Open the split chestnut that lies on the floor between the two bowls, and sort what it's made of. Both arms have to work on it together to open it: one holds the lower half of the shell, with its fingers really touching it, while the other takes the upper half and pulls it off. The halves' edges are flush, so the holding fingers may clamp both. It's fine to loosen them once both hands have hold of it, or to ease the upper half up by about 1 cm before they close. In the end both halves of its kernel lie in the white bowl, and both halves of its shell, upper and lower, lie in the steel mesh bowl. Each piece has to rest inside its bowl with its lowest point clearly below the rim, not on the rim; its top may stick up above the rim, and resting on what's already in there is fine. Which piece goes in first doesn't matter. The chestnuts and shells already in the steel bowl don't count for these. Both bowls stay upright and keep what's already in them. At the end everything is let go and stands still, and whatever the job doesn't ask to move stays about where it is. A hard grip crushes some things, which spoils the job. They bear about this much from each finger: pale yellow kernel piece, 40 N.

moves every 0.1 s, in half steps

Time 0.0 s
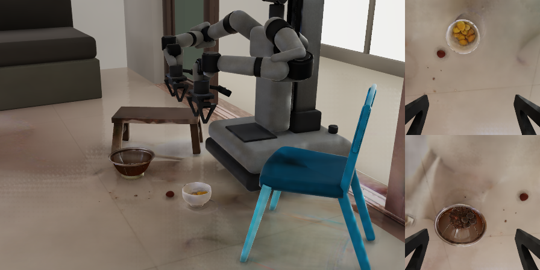C520 R475639733501600499536499407090e510583809 L501636652497600497534498406089e579580620

R499520480500506500500 L496508501516500504500
R500542460500512500500 L494520504532502505500
R502558448501514498500 L495528502540500506500
R508562448499514497500e483526466 L497530503542500507500e509524499
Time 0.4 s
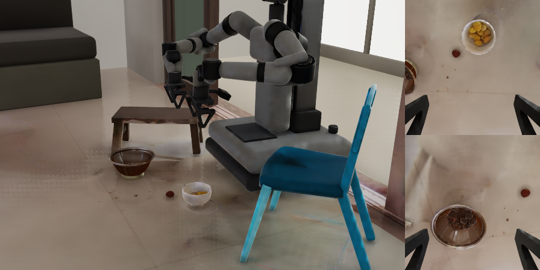C520 R475647726501600500528500404090e508589806 L499639653492598518534520408089e581583620

R503556446498516499492e483512466 L496528505542502509490e506530502
R496546445497514501492 L494526500538502507490
R491542442497514503487 L494526504540502506485
R502550441498514499492 L492528510542502507491
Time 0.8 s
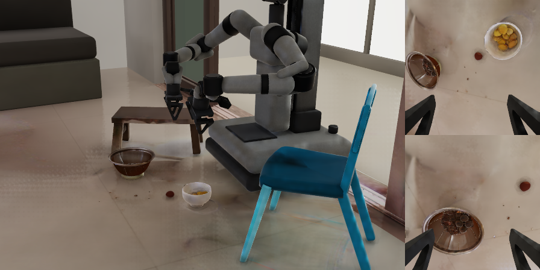C520 R473656717499600499517500401075e505594799 L497643652486589544532546417072e581591620

R510560444499514496487e484522456 L492528510542502509484
R507556445499514497492e482512455 L492526510542502509490
R494546445499514504487 L494526511542502507485
R492540440497516503492 L492524510542502509491
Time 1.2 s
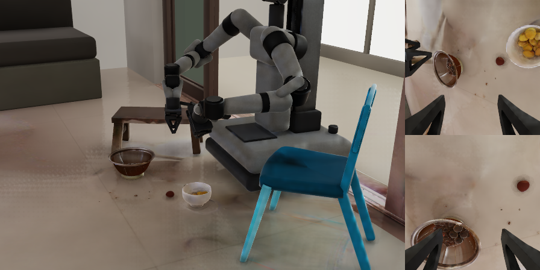C520 R473667710500600501507501400061e503598792 L496647652482575564529566430055e579602623

R503550439498514499500 L490522511542502509494
R510558442499514497500e493528449 L489522513543502509500
R510556444499514497500e494522447 L492516510537500503500
R501548443497514501500 L490508505536496500500
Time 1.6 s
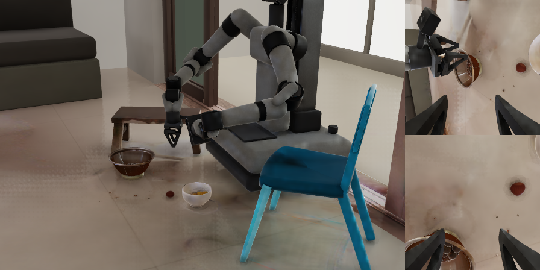C520 R473679699501600501495502400056e502605781 L494651652477553582526584453049e573606626

R497544439497514503500 L492510505525490484500
R505552438498514499500 L495510509515486471500
R507554439496514499500 L486500497505482468500
R505552438496514499500e505526438 L485498484503480469500
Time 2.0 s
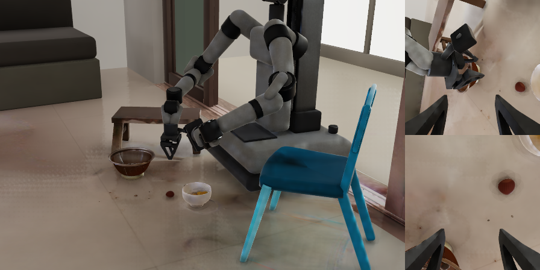C520 R471688691500600501486501401056e503612772 L494654655478545587544584468049e568599626

R505550440498514499500e507522434 L484498486503480469500
R502548441499514502500 L489504496505482468500
R506546436496514501500 L486504503505484468500
R512550438496514499500 L482502502505484468500e438466537
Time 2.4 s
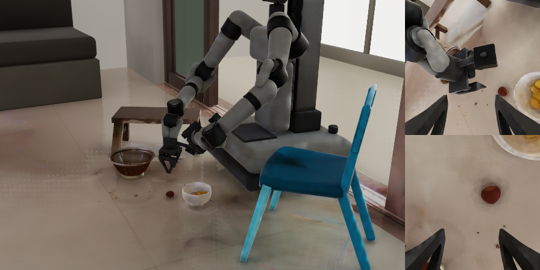C520 R471700680500600502475502403056e505616759 L493657652476546585570569482049e559588629

R504528459498510499500 L485498501502492482500e458480527
R505520468496506499500 L487494506504494484500
R501528473496506501500 L491498507509488476500
R500522481 L499504504503494480500
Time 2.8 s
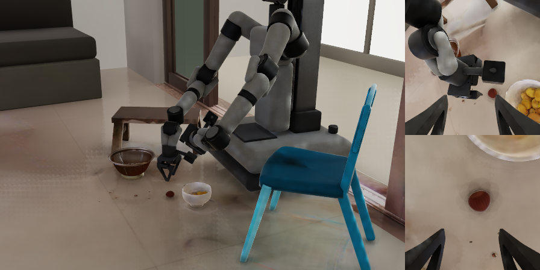C520 R471706676500600501470501405056e507618751 L492658652476547585582557492049e553586634

R509524486 L494500506504494482500
R504522489 L491500507506490477500
R502516490 L498508506504494478500e523494485
R505514491 L503510503504492476500e526492480
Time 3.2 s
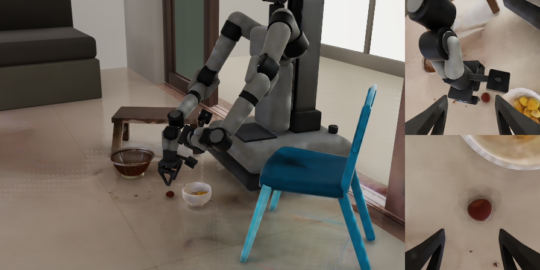C520 R471710676500600501470501405056e508619749 L489658653477546586589546499049e554586634

R503514491 L501510496506484470500
R502510490 L509512499504490478500
R506508489 L505510504504492478500
R504506489 L497510501506486470500
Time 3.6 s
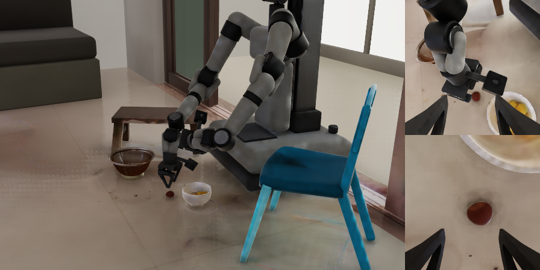C520 R471712676500600501469501405056e509619747 L490660652476547585594532509049e557584632

R503504491 L497508503509484465500
R503502492 L499508502509484465500
R503500491 L499508502507486469500
R503498491 L499508502506488470500
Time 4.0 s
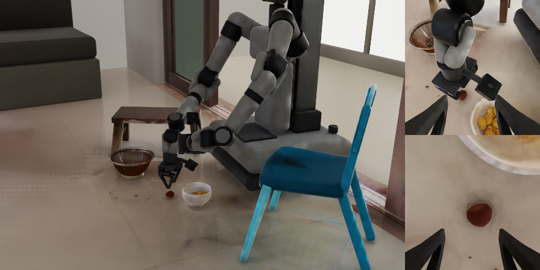C520 R471712676500600501470501405056e509619746 L489662652476547585597508523049e559582631

R503498492 L501504503504494482500
R503498492 L503500503502500494500
R500500494 L503498503
R500498494 L502500505
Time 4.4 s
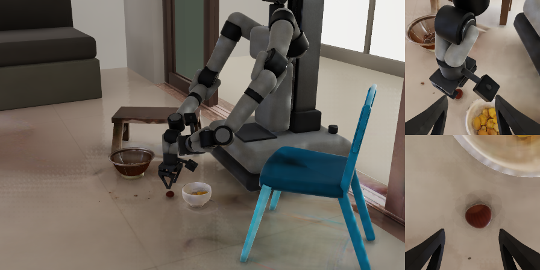C520 R471713675500600500469500405056e509620746 L488662652476547585596500526049e559581630

R500496494 L502500505
L502500505
L503500503
hold
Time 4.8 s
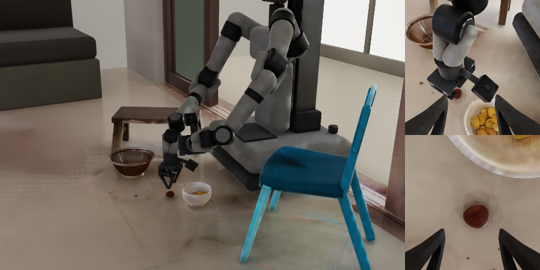C520 R472712675500600500469500405056e509619746 L489663652477547585597500526049e559581630

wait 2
R498514499
R497526497502502501500
R499526491
R505514487
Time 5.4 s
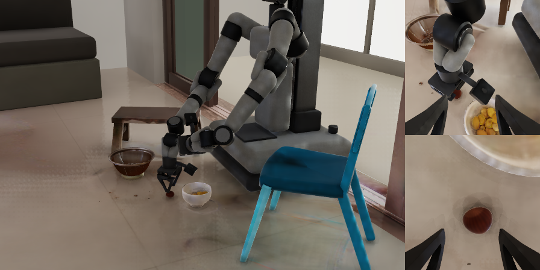C520 R470716675499600502468502405056e510619742 L489662652477547585597500526049e559581630

R503508486496502499500
R501512492
R501516496
R506516496
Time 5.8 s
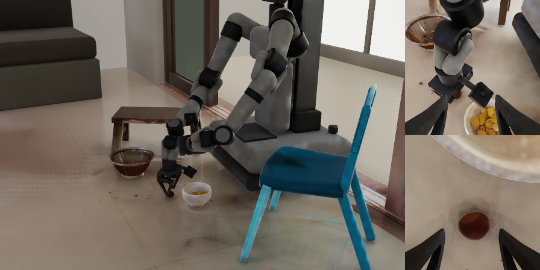C520 R470719674500600501467501406056e510618738 L489662652477547585597500526049e559581630

R503508491
R503508492
R504508495
R506506496
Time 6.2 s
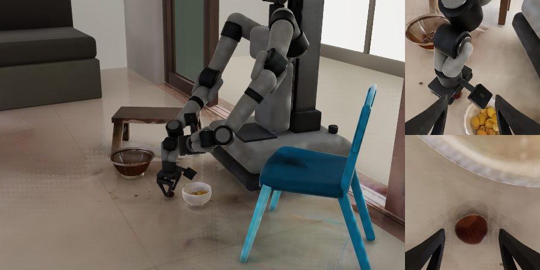C520 R470720674500600501467500406056e511617735 L489662652477547585597500526049e559581630

R506504496
R503500497
R503500497
hold
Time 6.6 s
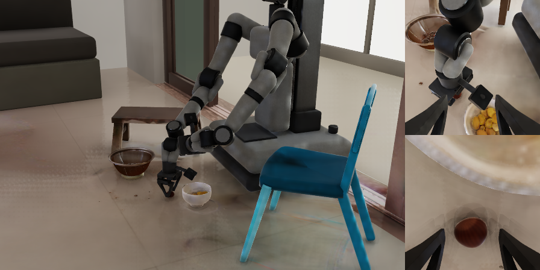C520 R470721673500600500467500406056e511617734 L489662652477547585597500526049e559581630

hold
hold
R500502500
R500504500
R502506501500500500490
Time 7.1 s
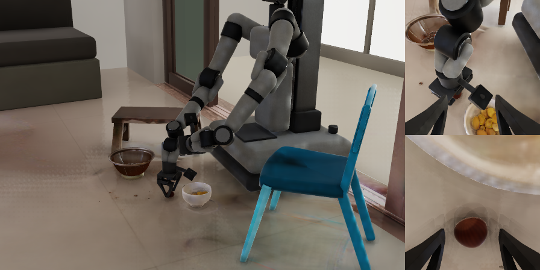C520 R470721673500600500467500405054e511617734 L489662652477547585597500526049e559581630

R503506499500500500491
R503506499501500498495
R503506499
R505506498
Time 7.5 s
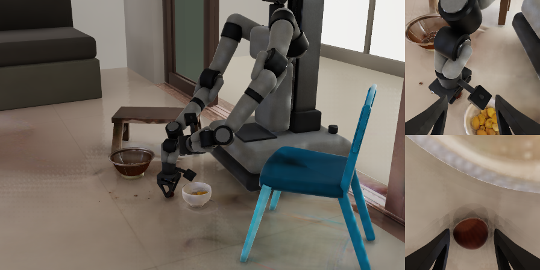C520 R470722674500600501467500406046e512618733 L489662652477547585597500526049e559581630

R507506498
R504504499500500500491
R501502498500500500490
R500500500500500500483
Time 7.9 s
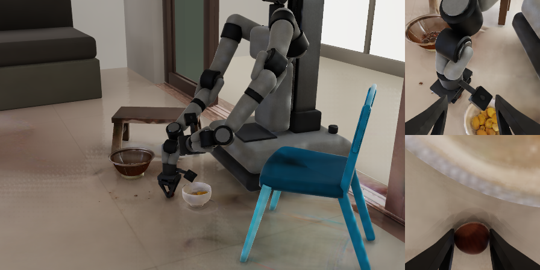C520 R471723673500600501467501406034e512619732 L489662652477547585597500526049e559581630

R503500499500500500490
R502500501500500500494
R494500504499502502494
R497500503500500500494
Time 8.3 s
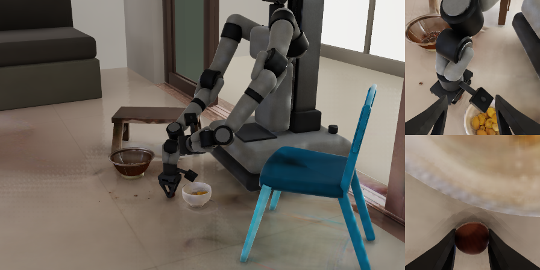C520 R471722672500600499467500406032e512618732 L489662652477547585597500526049e559581630

R498502506502500501505
R501500503
R504490499500498500500 L499500502
R499478502498496499500 L499502504
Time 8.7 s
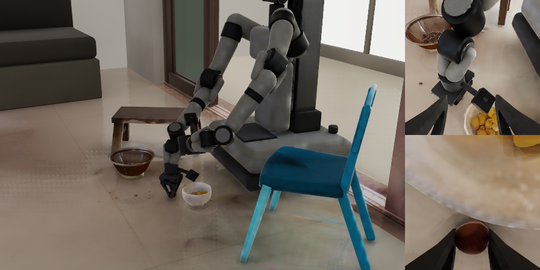C520 R473722672501600500468500405032e512618733 L489662652477547586597500526049e559581630

R489464513496484501500 L497508514506494502500
R489458519491472501500 L494514523511490504500
R491452520489466502500e473496575 L493520531515488505500
R494454521489464502500e477496568 L494526534515488505500
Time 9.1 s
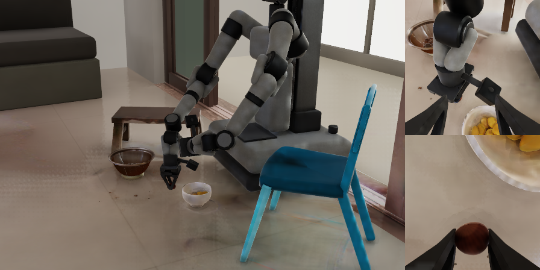C520 R472713674502600493487493401032e506614744 L489665656473541587595500530049e560584631

R503452527489462500500 L491522537515490505500
R505444527490462498500 L491520537517490506500
R503432527487464500500 L488518534516488508500
R501428526489464500500 L488522532514486507500
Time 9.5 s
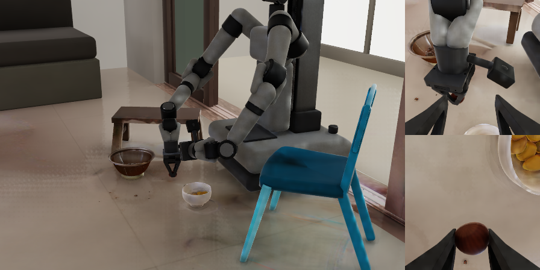C520 R473701679505599486514485402032e502610756 L488669663466531589593500536049e559591632

R503454520494476500500 L493516521509490503500
R505454521494478500500 L491512520509492503500
R516442521490470498500 L489512519511490506500
R508452518492476499500 L489512519511490506500
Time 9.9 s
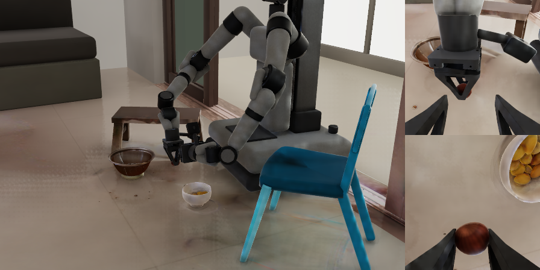C520 R475693682509598482530480407032e499604762 L486671667462525589592500540049e559595633

R500448519491478501500 L494518521511490504500
R510442520490472498500 L489516519511488506500
R508452518494476500500 L489512517509490505500
R498462510497488501500 L484514526509492503500
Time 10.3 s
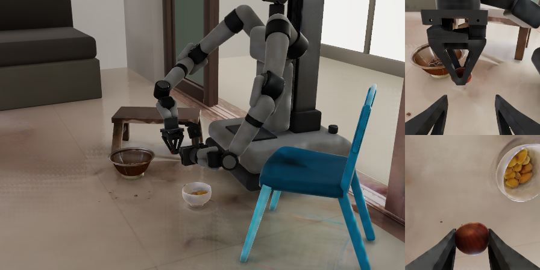C520 R475682686511597478545476414032e497598767 L486674673457517589590499544049e558601635

R505470504498494499500 L475512527509492505500
R508472503499494497500 L475510534511492506500
R505482504 L487508525507496505500
R506494502e502504507 L488508515505496504500
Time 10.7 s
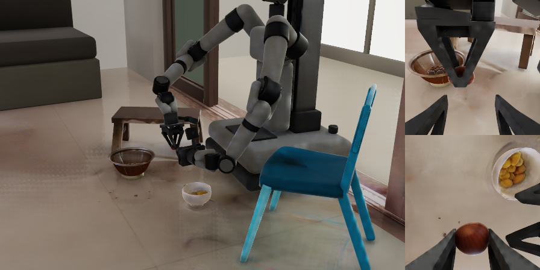C520 R475677686512597478547475415032e496595768 L482675679454511588589499546049e557606638

R506500502e502508505 L486506510503494503500
R506500500 L490508511504496501500
L491506514504496501500
L492506510503496503500
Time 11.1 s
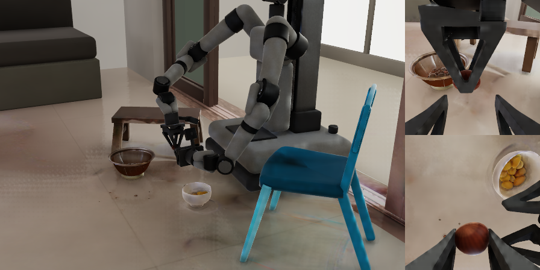C520 R476678686513597478547475416032e497596769 L481676681453509588588499547049e556608640

L491506507
L491506507504496501500
L490504509
L494504506
